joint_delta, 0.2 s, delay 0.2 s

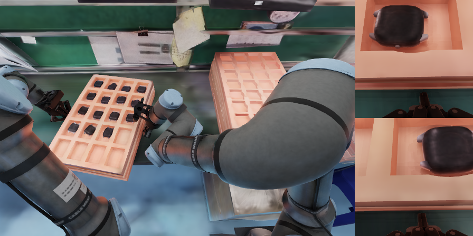R joints -42 -121 -112 -14 103 -28, 491 128 27, 9 43 -90, 98 -21 0, 0. L joints -51 -125 -90 -75 74 143, 570 497 26, -10 -43 -90, -98 21 1, 0. Camera 82 -2 768, 54 -3 -84, -4 -100 2

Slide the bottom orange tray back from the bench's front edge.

R504498511492498504500 L496506490505498495501
